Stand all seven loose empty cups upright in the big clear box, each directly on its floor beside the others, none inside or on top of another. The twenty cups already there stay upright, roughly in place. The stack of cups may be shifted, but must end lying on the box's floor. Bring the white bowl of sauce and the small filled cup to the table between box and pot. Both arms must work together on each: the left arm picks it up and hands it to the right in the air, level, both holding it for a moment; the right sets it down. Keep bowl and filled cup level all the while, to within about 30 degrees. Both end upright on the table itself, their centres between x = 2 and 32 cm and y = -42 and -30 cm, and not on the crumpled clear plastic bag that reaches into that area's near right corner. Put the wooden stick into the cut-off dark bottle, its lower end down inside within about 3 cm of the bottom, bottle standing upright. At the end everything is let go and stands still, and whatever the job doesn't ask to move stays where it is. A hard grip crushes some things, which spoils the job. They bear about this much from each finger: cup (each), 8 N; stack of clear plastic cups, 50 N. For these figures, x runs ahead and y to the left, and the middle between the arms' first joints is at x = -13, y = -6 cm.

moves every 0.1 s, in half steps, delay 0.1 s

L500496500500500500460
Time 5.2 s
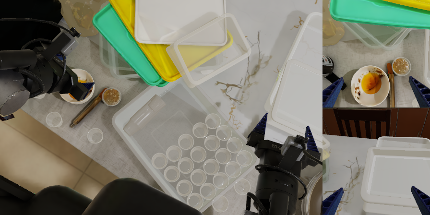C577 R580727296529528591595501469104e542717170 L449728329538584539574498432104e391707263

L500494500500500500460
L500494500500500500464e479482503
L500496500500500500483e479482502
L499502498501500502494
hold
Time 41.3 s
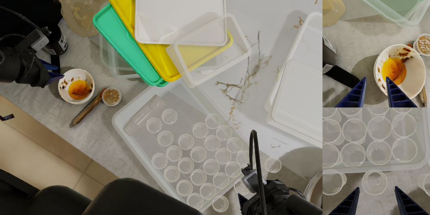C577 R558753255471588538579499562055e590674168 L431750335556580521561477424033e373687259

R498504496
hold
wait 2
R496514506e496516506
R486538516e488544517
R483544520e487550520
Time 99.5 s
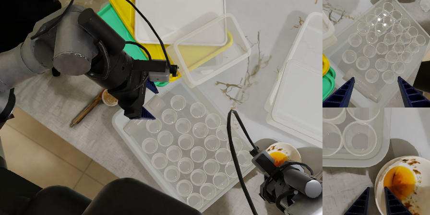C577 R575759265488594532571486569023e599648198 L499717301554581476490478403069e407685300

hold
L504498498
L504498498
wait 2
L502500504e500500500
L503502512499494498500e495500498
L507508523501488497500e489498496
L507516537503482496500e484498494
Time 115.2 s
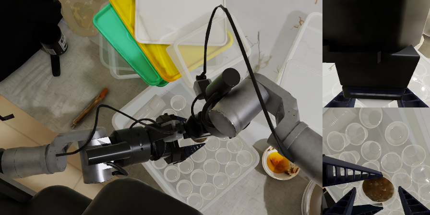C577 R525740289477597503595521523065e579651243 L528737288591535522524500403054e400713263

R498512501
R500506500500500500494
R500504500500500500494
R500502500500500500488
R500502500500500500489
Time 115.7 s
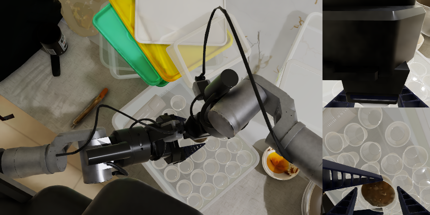C577 R525742289477597503595521523059e579652243 L528737288591535522524500403054e400713263

R500502500500500500493
hold
hold
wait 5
L500498500502500499514
L500498500502500499510
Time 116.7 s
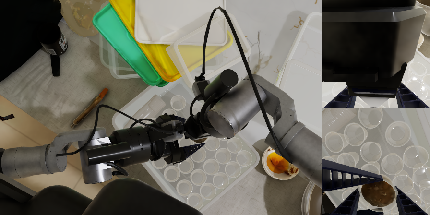C577 R525742289477597503595521523052e579652243 L529737288591535522524500403056e400713263

L498502501500500500505
hold
L498504501
hold
L486490498
L475476494
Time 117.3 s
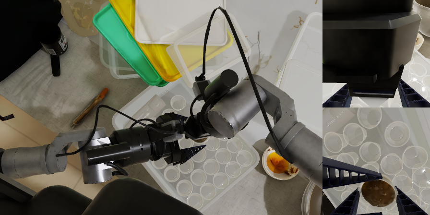C577 R525742289477597503595521523052e579652243 L528737288591535522524500403064e399712263

L462458490
L454450487
L459456489
L470466493
L485482496
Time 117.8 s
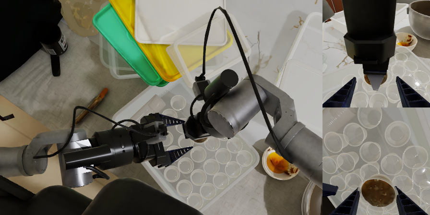C577 R525742289477597503595521523052e579652243 L519728286591535523524500403064e390707262

L495494498
hold
hold
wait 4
R507482496500492500500
R516466492500486500500
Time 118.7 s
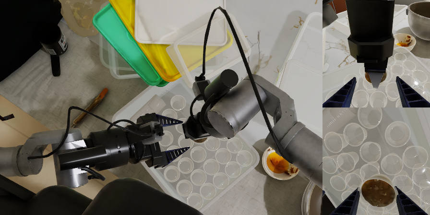C577 R525742289477597503595521524052e579652243 L517726286591535523524500403064e388705262

R535472481502486499500
R548488466502486499500
R554498456500486500500
R554500456500488500500
R554502456500488500500
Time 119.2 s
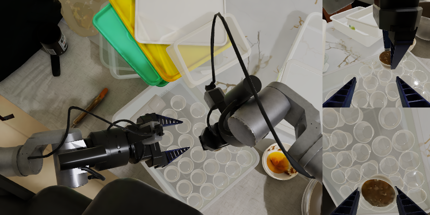C577 R536737282477597501591521537052e586649235 L517726286591535523524500403064e388705262

R554502456500488500500
R554502456497488499500
R554502456497488499500
R554502456500488500500
R553504454500490500500
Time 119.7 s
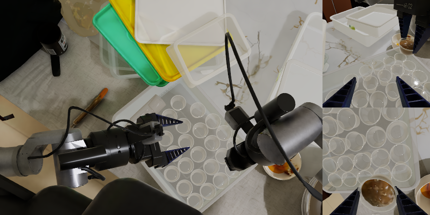C577 R550737271478597498585521548052e593647222 L517726286591535523524500403064e388705262

R549512454500488500500
R548518452498488501500
R541530451500488500500
R536538451500488500500
R526546449497486499500
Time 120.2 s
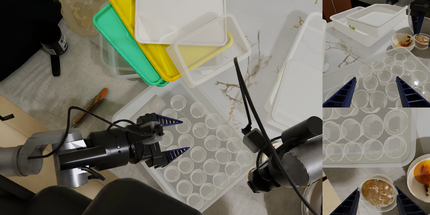C577 R562741259478597496579521558052e597647210 L517726286591535523524500403064e388705262

R522552454499488498500
R516554455498488501500
R515550457498490501500
R510534471
R507528479499496498500
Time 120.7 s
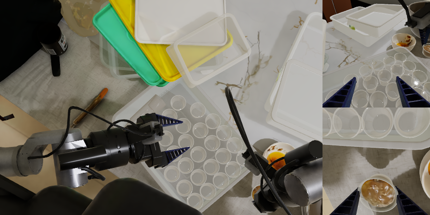C577 R566753249478597493573521566052e598650204 L517726286591535523524500403064e388705262

R506530484500494500500
R503530483
R505522488
R504518494
R504518498499498498500
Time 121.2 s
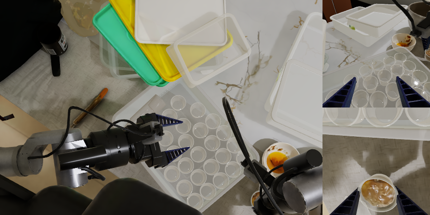C577 R567759246478597493571521567052e599652203 L517726286591535523524500403064e388705262

R504518498
R503516496
R503516496
R504514498
R504510498500500500512
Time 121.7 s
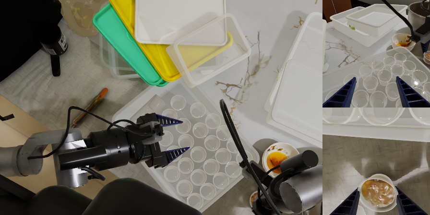C577 R567763245479597492570521568052e598654204 L517726286591535523524500403064e388705262

R504508498500500500512
R501506497500500500508
R501504497
hold
hold
